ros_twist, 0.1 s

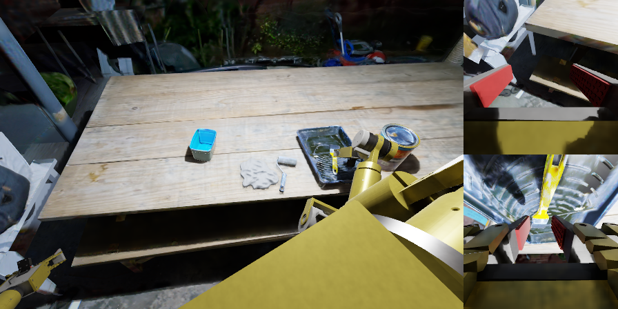R 387 -782 93, 50 -38 -78, 59 81 -1, 34. L 560 425 52, 73 2 -68, 0 -100 -3, 83. Base. Head -30 48. Camera 54 -33 859, 57 -31 -76, -48 -88 0

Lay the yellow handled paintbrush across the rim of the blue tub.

right_twist: {linear: {x: 0.005, y: -0.007, z: -0.004}, angular: {x: 0.03, y: 0.07, z: -0.10}}
right_gripper: {position: 0.036}
left_twist: {linear: {x: 0.000, y: 0.000, z: 0.000}, angular: {x: 0.00, y: 0.00, z: 0.00}}
left_gripper: {position: 0.083}
cmd_vel: {linear: {x: 0.000, y: 0.000}, angular: {z: 0.00}}
head: {pan: 0.00, tilt: 0.00}
